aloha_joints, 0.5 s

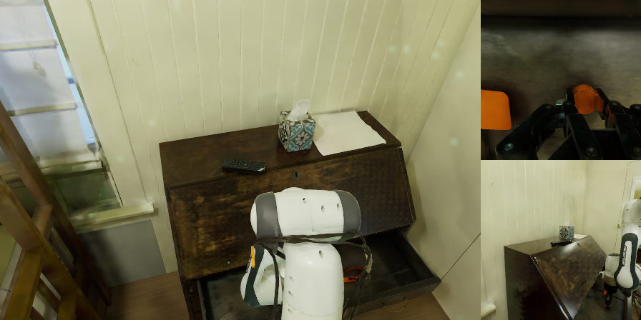R joints 0 25 -2 -160 -1 184 -12, 338 -14 -90, -3 -1 -100, -20 98 -1, 31. Camera -173 157 1074, 75 -5 -66, -7 -100 1
[-0.007, 0.432, -0.027, -2.784, -0.012, 3.216, -0.210, 0.36]

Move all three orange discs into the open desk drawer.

[-0.011, 0.452, -0.019, -2.786, -0.054, 3.264, -0.202, 0.00]
